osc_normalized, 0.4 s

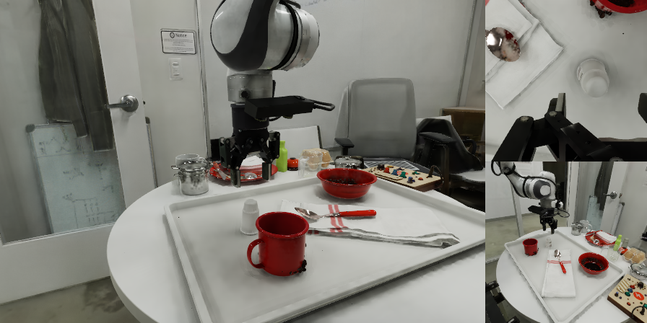R 602 210 123, 0 0 -100, -9 100 0, 70. Camera 129 483 311, 85 -46 -26, -48 -88 -3

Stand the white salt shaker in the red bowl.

[0.011, 0.009, -0.130, 0.001, -0.003, 0.003, -0.67]
